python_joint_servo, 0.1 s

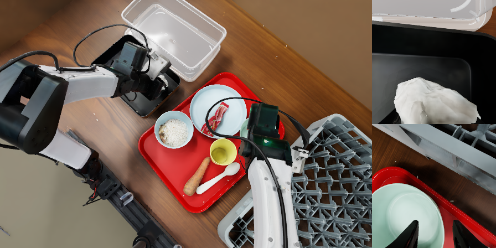R joints 32 111 83 -49 25 92, 384 -88 97, 39 -24 -89, -84 -48 -24, 31. L joints 19 94 36 -3 18 8, 337 299 22, 54 -15 -82, 2 -98 20, 39. Camera 142 4 772, 20 18 -96, 70 -72 1
right.servo_j([0.558, 1.944, 1.456, -0.850, 0.444, 1.614])
right.gripper.move(0.031)
left.servo_j([0.323, 1.639, 0.629, -0.045, 0.306, 0.146])
left.gripper.move(0.039)

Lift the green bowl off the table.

right.servo_j([0.575, 1.974, 1.447, -0.859, 0.413, 1.617])
right.gripper.move(0.030)
left.gripper.move(0.037)
